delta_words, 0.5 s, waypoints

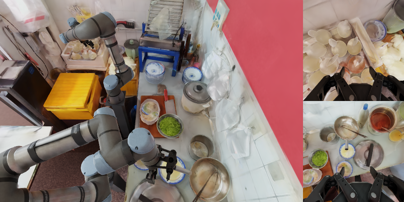R 31 740 156, 20 98 -5, -27 0 -96, 87. L -626 937 1346, 12 97 23, 90 0 -43, 84. Camera 1091, 0 81 58, 100 0 0

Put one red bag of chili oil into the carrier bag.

R right 0 tipaway 0 open 1 L right 1 down 46 away 1 tipaway 0 close 1
